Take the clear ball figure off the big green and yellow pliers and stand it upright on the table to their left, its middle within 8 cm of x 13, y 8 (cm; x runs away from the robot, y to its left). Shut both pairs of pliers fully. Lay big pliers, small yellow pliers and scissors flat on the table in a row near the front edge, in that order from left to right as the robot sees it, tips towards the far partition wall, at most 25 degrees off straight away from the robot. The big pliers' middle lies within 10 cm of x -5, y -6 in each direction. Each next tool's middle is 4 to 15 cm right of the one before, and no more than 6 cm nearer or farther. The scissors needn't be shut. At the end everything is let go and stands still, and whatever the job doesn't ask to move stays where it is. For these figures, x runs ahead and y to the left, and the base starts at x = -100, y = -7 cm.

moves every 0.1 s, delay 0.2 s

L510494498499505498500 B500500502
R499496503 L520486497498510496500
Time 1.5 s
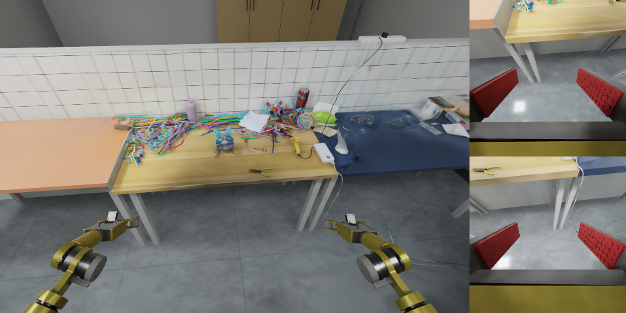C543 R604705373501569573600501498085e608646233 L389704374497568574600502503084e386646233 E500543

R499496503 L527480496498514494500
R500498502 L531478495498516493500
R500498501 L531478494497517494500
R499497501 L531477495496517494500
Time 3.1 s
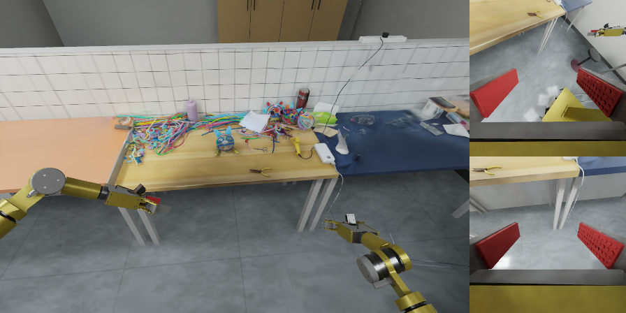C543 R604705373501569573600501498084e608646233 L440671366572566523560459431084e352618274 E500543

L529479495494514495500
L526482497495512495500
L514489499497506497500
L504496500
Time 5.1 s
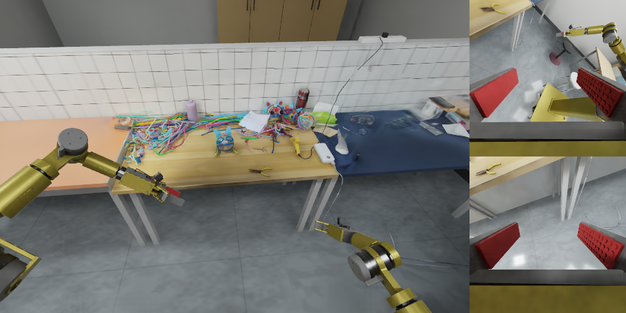C543 R592709369496575566597520484084e606647235 L456660364581559497537446424084e366609293 E500543

R462507486491510513500e493500511
R460506485490511514500e493500510
R459505482489512513500e492500511
R460503480489512512500e492500511
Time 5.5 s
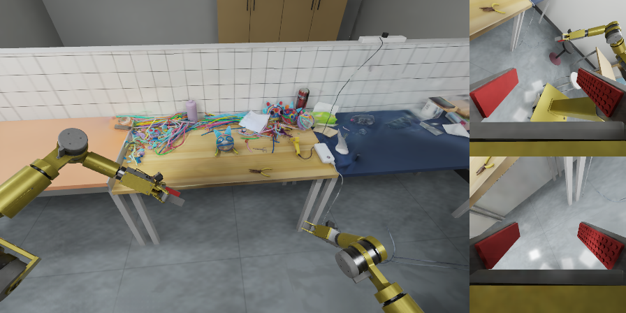C543 R577713363489582557587535466084e603647239 L456660364581559497537446424084e366609293 E500543

R459502477488512512500e492499510
R460501476488513511500e491499511
R462499475488514510500e491499511
R464498473487514509500e491498512
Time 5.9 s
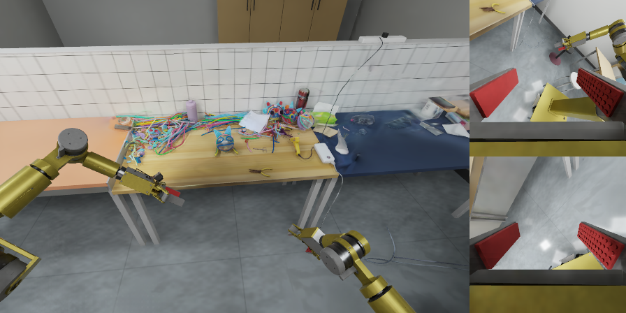C543 R560715353484588544570542442084e600646243 L456660364581559497537446424084e366609293 E500543

R466497472487513507500e490498513
R468496471487514505500e490498512
R471494471488514504500e490498512
R474493472489514503500e491497511
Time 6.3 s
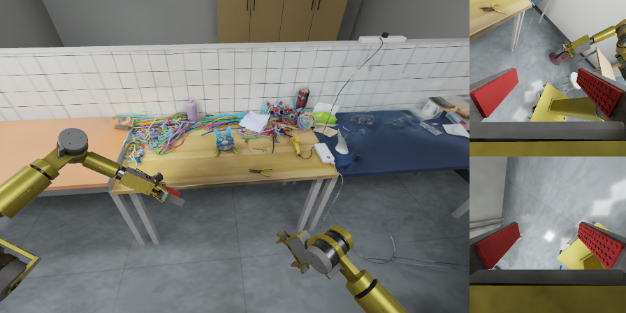C543 R546714341481594530550535421084e596646248 L456660364581559497537446424084e366609293 E500543

R478493471489514502500e491497511
R481492472490513500500e490497511
R484491473490513499500e490497511
R486490474491513499500e491496510
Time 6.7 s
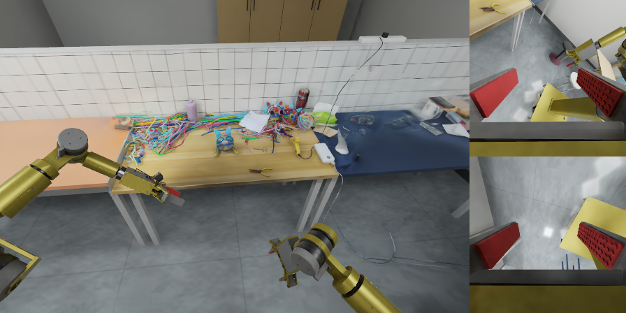C543 R536712328483597517529522407084e592645253 L456660364581559497537446424084e366609293 E500543

R489490476493512498500e492497509
R492491478494511496500e492497508
R495491480494511496500e492496508
R496491482495510496500e493497507
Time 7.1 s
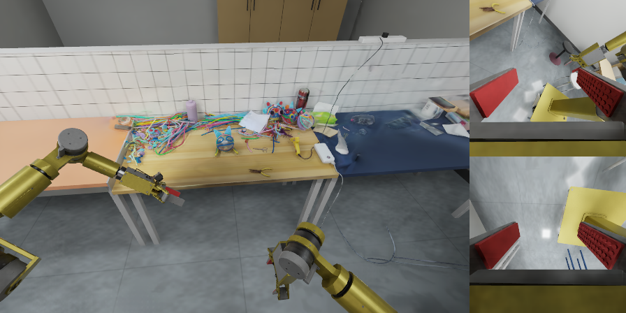C543 R531708317489599507510509401084e589644256 L456660364581559497536446424084e366609293 E500543

R497492484497509496500e494497506
R498492486498508496500e495498505
R500493488498507497500e495498505
R500494491498506497500e496498504
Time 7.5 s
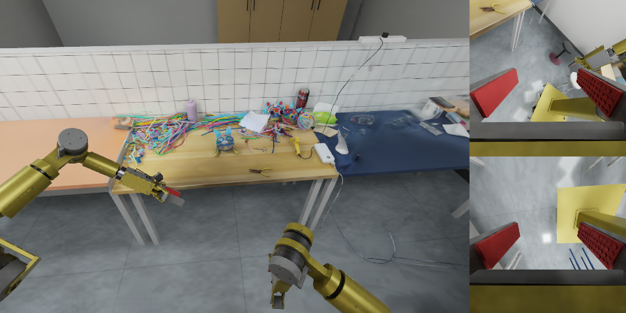C543 R530704309496600502495502400084e586642259 L456660364581559497536446424084e366609293 E500543

R500495493498504498500e496498504
R500496495499503498500e498499502
R500498498e499499501
Re500500500
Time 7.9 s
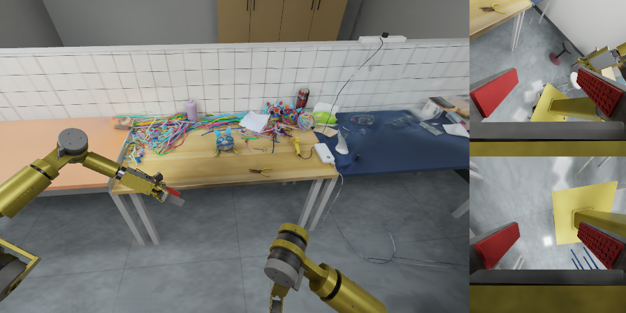C543 R530702305500600499487499401084e584641261 L456660364581559497536446424084e366609293 E500543

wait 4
B505500500
B510499500
B515499500
B518498500
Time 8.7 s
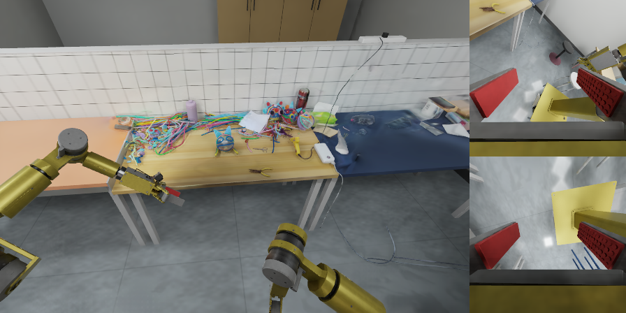C543 R530702305501600499486499401084e584641262 L456660364581559497536446424084e366609294 E500543

B519498500
B519498500
B519498500
B518498500
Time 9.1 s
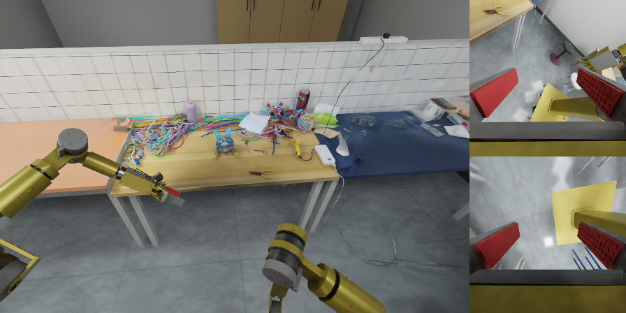C543 R534700311501600499486499401084e588639267 L459658369581559497537446424084e370607298 E500543

B518498500
B518498500
B519498500
B519498500
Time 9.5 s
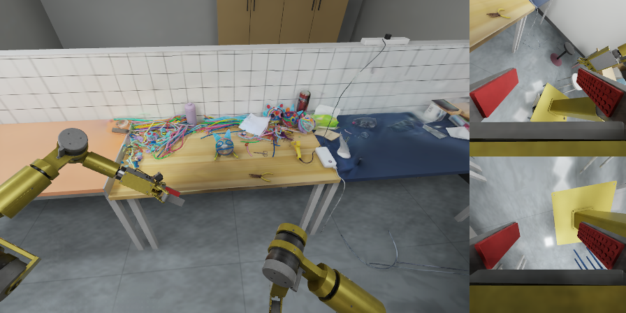C543 R535704309501600499486500401084e588644266 L460663367581559498537446424084e370612296 E500543

B519498500
B519497500
B519497500
B519497500
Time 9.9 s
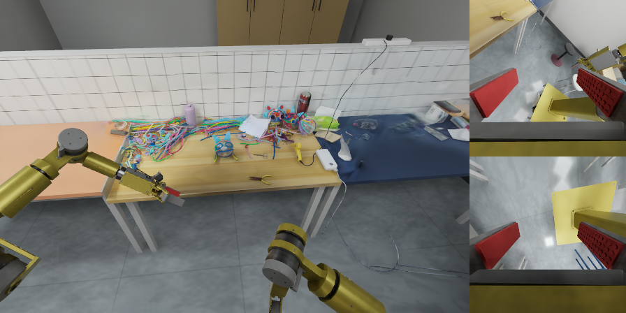C543 R533701309501600499487500401084e587641266 L458659366581559498537446425084e369608295 E500543

B519498500
B518498500
B518498500
B518498500
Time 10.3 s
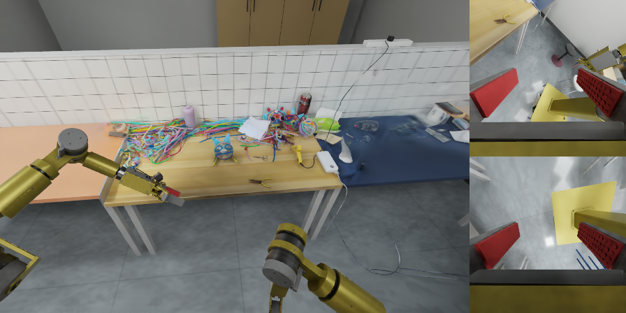C542 R530701306501600499485500401084e584641262 L456659364581559497536446424084e366609295 E500543

B519498500
B519498500
B519498500
B519498500
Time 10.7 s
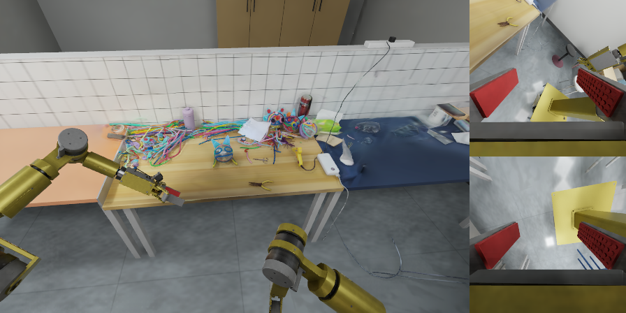C543 R540704309501600499486500401084e593643265 L465662367581559497537446424084e375611296 E500543

B519498500
B519498500
B519497500
B518497500
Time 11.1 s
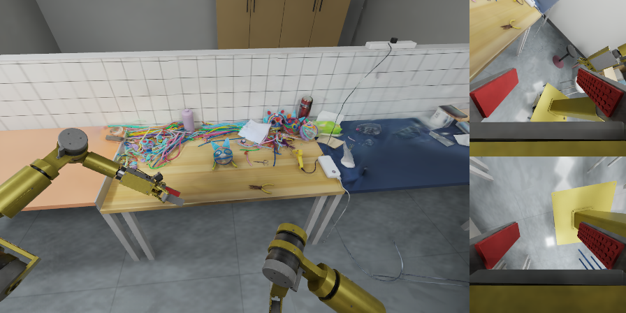C542 R533701309501600499486500401084e587640265 L459659367581559497537446424084e369608297 E500543

B518497500
B518498500
B519498500
B519498500
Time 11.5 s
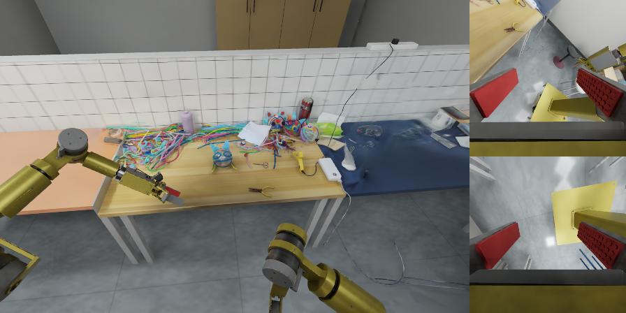C542 R530701309501600499486500401084e584640266 L456659368581559497537446424084e366608298 E500543

B519498500
B519498500
B519498500
B519498500
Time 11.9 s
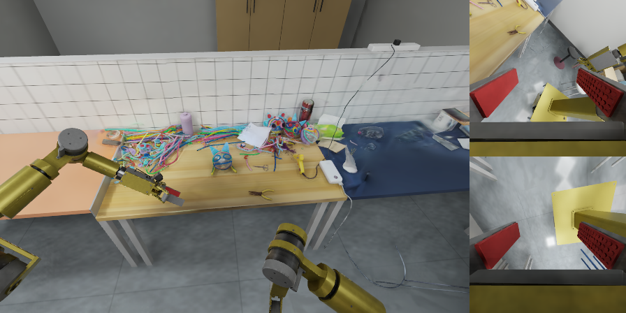C543 R534699307501600499488500401084e588639265 L458657364581559499538446425084e370606292 E500543

B519498500
B519498500
B518497500
B518497500
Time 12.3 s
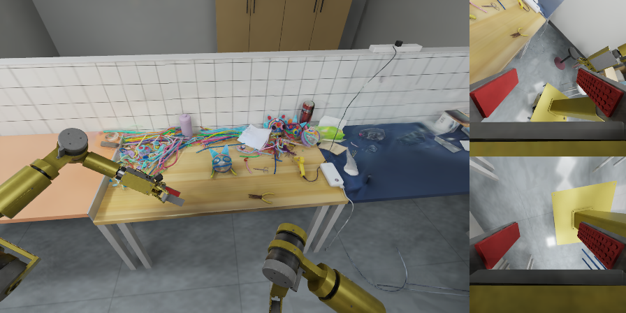C543 R530700309501600499486500401084e584640266 L456659367581559497537446424084e366608296 E500543

B518497500
B519498500
B519498500
B519498500
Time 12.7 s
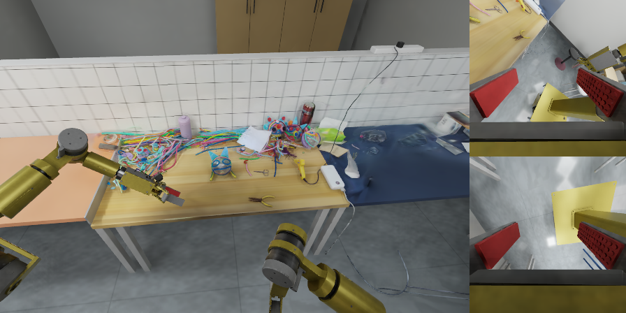C542 R532700311501600499485500401084e586640267 L458658370581559497536446424084e368607300 E500543

B519498500
B519498500
B519498500
B519498500
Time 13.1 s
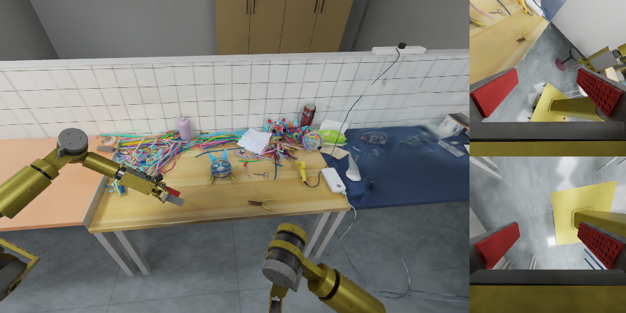C543 R533697313501600499487500401084e587636270 L459655370581559498537446424084e369604299 E500543

B518498500
B518498500
B518498500
B519498500
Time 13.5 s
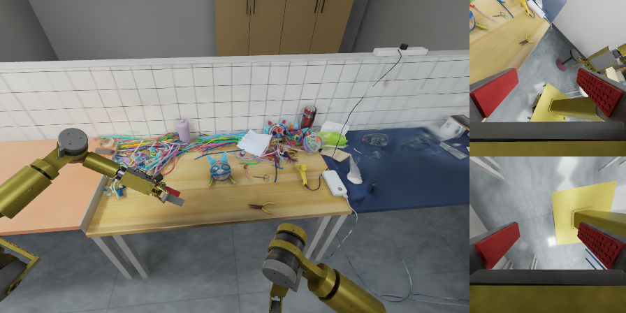C543 R534701311501600499486500401084e587640268 L459659369581559497537446424084e369608299 E500543

B519497500
B519497500
B519497500
B519498500
